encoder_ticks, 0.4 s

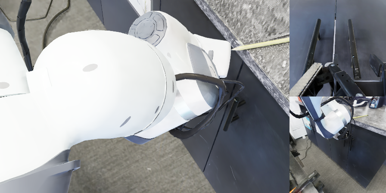R joints -13 70 20 -80 -95 168 76, 742 103 -160, 49 2 -87, -5 100 -1, 54. Camera 374 -264 691, 22 42 -88, 88 -47 0
1895,2846,2270,1133,971,3958,2911,54

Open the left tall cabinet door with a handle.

1901,2871,2271,1168,972,3956,2918,21
